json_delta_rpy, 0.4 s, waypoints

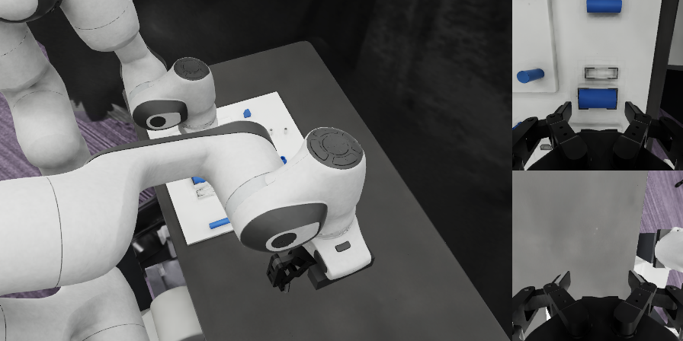R 326 -255 307, -3 -2 -100, -100 -2 3, 85. L 293 212 55, -1 1 -100, -100 4 1, 78. Camera 86 -585 1140, 24 54 -80, 91 -41 0

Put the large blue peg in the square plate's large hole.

{"left": {"position": {"x": 29.7, "y": -17.3, "z": 49.2}, "rotation": {"roll": 2.9, "pitch": 1.4, "yaw": 27.1}}}
